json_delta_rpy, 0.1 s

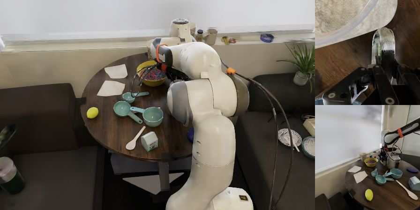R 663 17 54, 1 0 -100, 54 84 0, 20. Camera -306 171 897, 70 -4 -71, -6 -100 0

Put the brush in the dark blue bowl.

{"arm": {"position": {"x": 2.8, "y": -2.9, "z": 17.5}, "rotation": {"roll": 0.0, "pitch": -0.2, "yaw": -0.1}, "grip": 0.00}}
